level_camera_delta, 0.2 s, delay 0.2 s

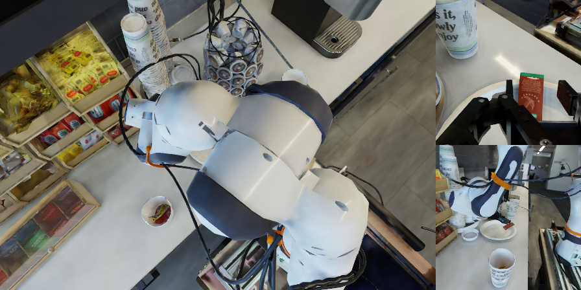R 46 813 310, 86 51 1, 2 0 -100, 54. Camera 882, 0 95 31, 100 0 0

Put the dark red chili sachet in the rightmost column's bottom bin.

R503531501500499501499
